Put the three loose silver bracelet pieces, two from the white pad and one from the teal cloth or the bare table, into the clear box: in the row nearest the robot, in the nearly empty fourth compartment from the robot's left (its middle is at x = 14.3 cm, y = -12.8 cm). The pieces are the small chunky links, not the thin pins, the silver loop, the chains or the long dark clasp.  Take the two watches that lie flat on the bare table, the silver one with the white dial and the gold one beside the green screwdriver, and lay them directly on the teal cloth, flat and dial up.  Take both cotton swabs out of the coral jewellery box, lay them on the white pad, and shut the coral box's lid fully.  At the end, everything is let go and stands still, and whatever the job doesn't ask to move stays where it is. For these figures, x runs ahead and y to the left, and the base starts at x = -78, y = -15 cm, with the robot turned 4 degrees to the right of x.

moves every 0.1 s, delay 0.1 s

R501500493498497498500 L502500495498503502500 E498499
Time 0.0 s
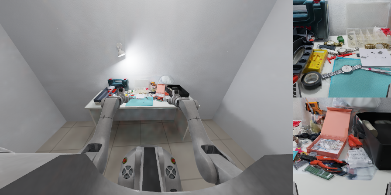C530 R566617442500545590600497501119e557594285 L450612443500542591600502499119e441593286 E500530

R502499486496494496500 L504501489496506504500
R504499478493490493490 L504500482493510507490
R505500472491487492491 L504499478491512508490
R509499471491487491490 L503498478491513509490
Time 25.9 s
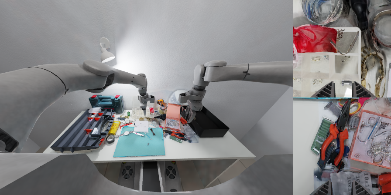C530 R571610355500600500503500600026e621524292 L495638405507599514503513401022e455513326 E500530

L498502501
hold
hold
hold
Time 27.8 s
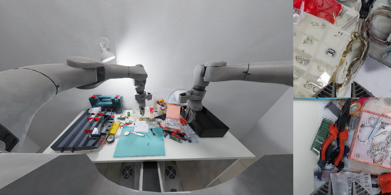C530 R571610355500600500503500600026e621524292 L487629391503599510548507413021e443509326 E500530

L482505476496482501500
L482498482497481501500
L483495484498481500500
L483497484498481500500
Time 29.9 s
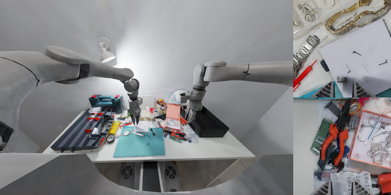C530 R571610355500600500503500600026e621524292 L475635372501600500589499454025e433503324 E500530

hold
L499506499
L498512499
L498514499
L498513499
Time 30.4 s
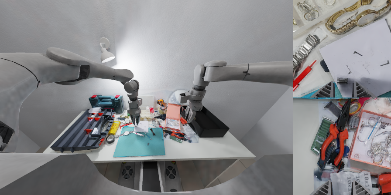C530 R571610355500600500503500600026e621524292 L475637371501600500589499455025e433504324 E500530

L499509499
L500507499
L499508500
L500508500
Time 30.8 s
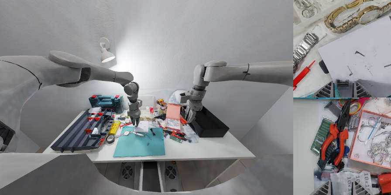C530 R571610355500600500503500600026e621524292 L474640371501600500589499455025e433506324 E500530

L500507500
L501506500
L501505500
L501503500
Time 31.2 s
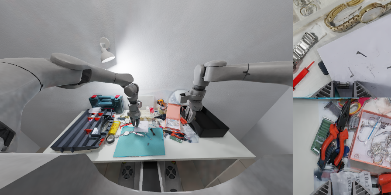C530 R571610355500600500503500600026e621524292 L474643371501600500589499455025e434508325 E500530

Le504497500
Le504496500
hold
hold
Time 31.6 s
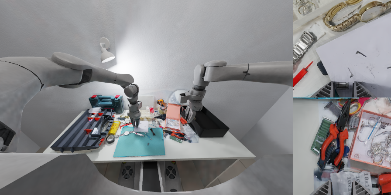C530 R571610355500600500503500600026e621524292 L474643371501600500589499455025e434507325 E500530

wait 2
L500500501501500500495
L500500500501500500495
L500500500500500500495
L500500500500500500495
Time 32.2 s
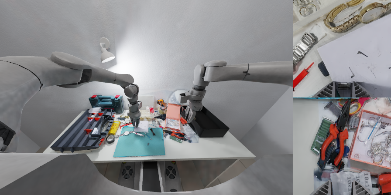C530 R571610355500600500503500600026e621524292 L474643372501600501589499455020e434507325 E500530

L500500499500500500495
L500500498500500500495
L500500499500500500495
L500500500500500500495
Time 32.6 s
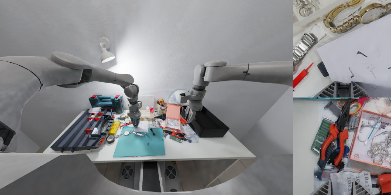C530 R571610355500600500503500600026e621524292 L474643371501600501589499455016e434507325 E500530

L500500500500500500507
hold
hold
hold
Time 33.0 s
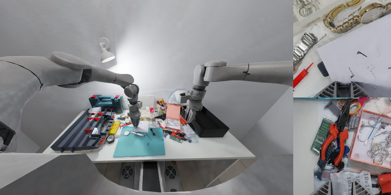C530 R571610355500600500503500600026e621524292 L474643371501600501589499455016e434507325 E500530

L500494500
L500488500
L499476500
L499468500
L499478501
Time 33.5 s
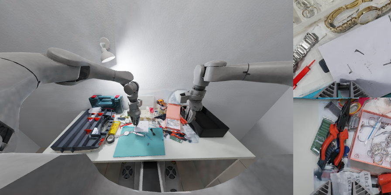C530 R571610355500600500503500600026e621524292 L474637371502600500589499455016e433504324 E500530

L499492501
L499498499
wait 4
L502496505500503501500
L505492509500506501500
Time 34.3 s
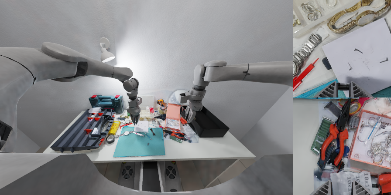C530 R571610355500600500503500600026e621524292 L474633371501600501589499454016e433501323 E500530

L508493514502512500500
L508498515503517501500
L510502514502518501500e520501502
L512503515501518501500e524499502
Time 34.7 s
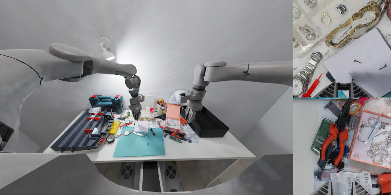C530 R571610355500600500503500600026e621524292 L477631378501600504579502439016e438501324 E500530

L513500519502519501500
L514500518503519500500
L514501516502519500500
L515501519502519500500e525493498
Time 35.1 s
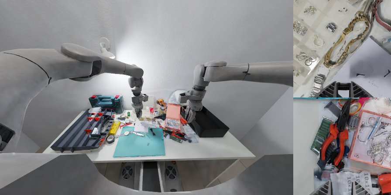C530 R571610355500600500503500600026e621524292 L481631385501600506560504420016e446501324 E500530

L517498522503519500500e525493497
L518494525505520500500
L517497522504520500500
L515498521503519500500
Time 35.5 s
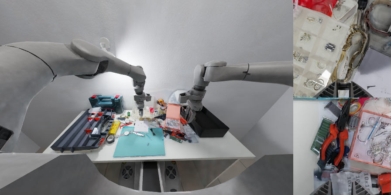C530 R571610355500600500503500600026e621524292 L486632393502600509537508407016e453500324 E500530

L515499520503519500500
L514499519504520500500
L513502517503517500500
L511504515502512500500
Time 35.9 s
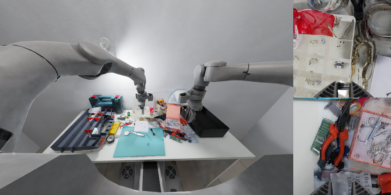C530 R571610355500600500503500600026e621524292 L491631401504599513511512401016e457502324 E500530

L508505508501507500500
L505509502500503500500
L503511501
L502511500
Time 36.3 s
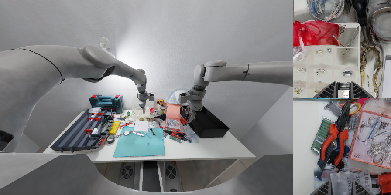C530 R571610355500600500503500600026e621524292 L493633404506599514504514401016e460505324 E500530

L502509500
L501507500
L501507500
L501507500
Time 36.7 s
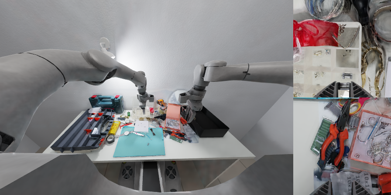C530 R571610355500600500503500600026e621524292 L493636405506599514504513401016e461507324 E500530

L501508500
L501506500
L501504499500502501514
L501502499500502501506
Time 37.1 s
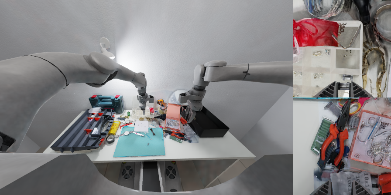C530 R571610355500600500503500600026e621524292 L493638405505599514504513401018e462509324 E500530

L502501499
hold
hold
hold
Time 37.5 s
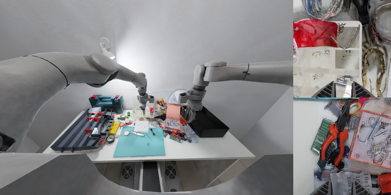C530 R571610355500600500503500600026e621524292 L493638405505599514503513401022e462509324 E500530

hold
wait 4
L499491498
L499481497
L486479493499497500505
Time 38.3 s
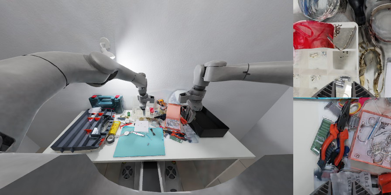C530 R571610355500600500503500600026e621524292 L494637404505599513501513401021e461508324 E500530

L474482488497495500506
L471485489497495500500
L469491489497495500508
L467496486497495500508
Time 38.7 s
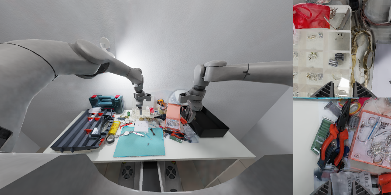C530 R571610355500600500503500600026e621524292 L485631400504599510505510401028e454500324 E500530

L465497485497494500505
L475496490498496500500
L475497491497496500508e479497498
L471498488497495500508e476497498
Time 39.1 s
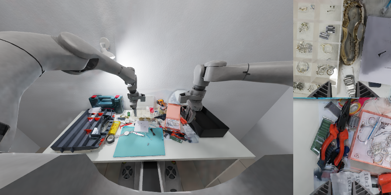C530 R571610355500600500503500600026e621524292 L473631395503600506510506401035e446497323 E500530

L468500486497495501500
L474499489498496501500
L481500493498497501506
L484503494498497500506
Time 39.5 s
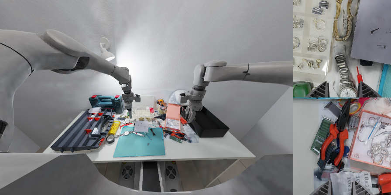C530 R571610355500600500503500600026e621524292 L463631390502600502515502401042e439495322 E500530

L487504496
L489504496499498500500
L492504497
L493503498
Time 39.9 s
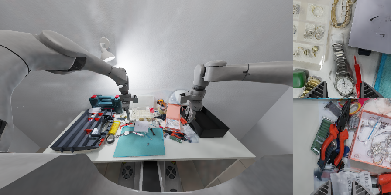C530 R571610355500600500503500600026e621524292 L458633388501600500518500402045e436496322 E500530

L493503498
L493503498500499500500
L493503498
L495503498500499500500
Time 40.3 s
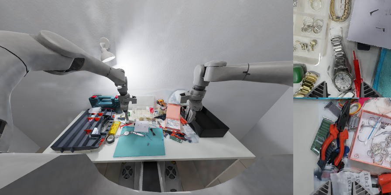C530 R571610355500600500503500600026e621524292 L456634387501600499518499402045e435496322 E500530

L497501499
hold
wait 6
L500509501
L499519502
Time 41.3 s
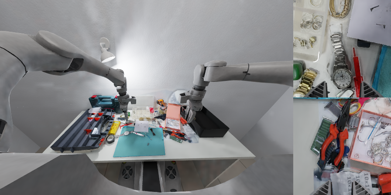C530 R571610355500600500503500600026e621524292 L454635387501600500519499402045e434497322 E500530

L501522501
L501521500
L501516500
L502511500
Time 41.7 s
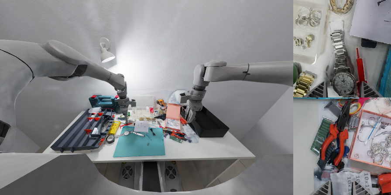C530 R571610355500600500503500600026e621524292 L454643387501600499520499402045e435502324 E500530

L502505501500500501494
L502501501500500501494
L501500500500500500488
L500500500500500500488
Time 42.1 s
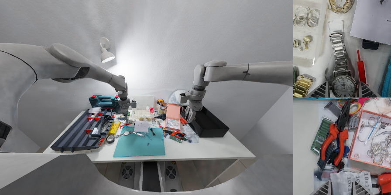C530 R571610355500600500503500600026e621524292 L454645387501600499520499402037e436504324 E500530

L500500500500500500488
L501500500500500500494
L501500500500500500494
L500492500500500500494
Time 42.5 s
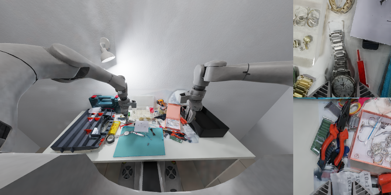C530 R571610355500600500503500600026e621524292 L454645387501600499520499402033e436503324 E500530

L500485500500500500504
L500470501
L499459501
L499472502
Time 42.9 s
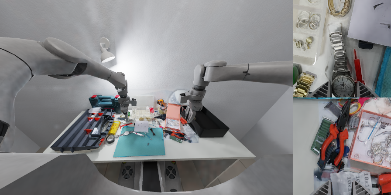C530 R571610355500600500503500600026e621524292 L455637387501600499519499402033e435499323 E500530

L498489502e494496497
L499498499e495501499
L498500498
L498500498
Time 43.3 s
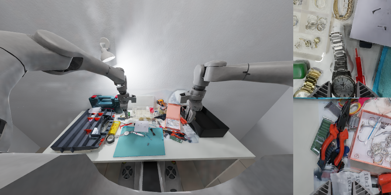C530 R571610355500600500503500600026e621524292 L455632388501600500519500402033e434496322 E500530

hold
hold
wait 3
L503495490500501500500
L506489480500502500500
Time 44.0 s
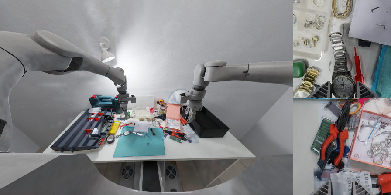C530 R571610355500600500503500600026e621524292 L454632386501600499519499402033e433495321 E500530

L509490473500503500500
L511495468500503499500
L512497466500503499500
L511497466
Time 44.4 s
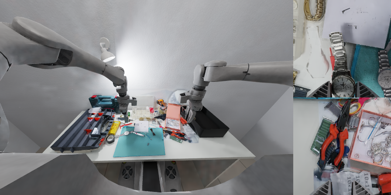C530 R571610355500600500503500600026e621524292 L457630374500600499515499401033e428490318 E500530

L511498466500502500500e482495491
L511498465500503500500e482497492
L505501478
L506501477499502499500
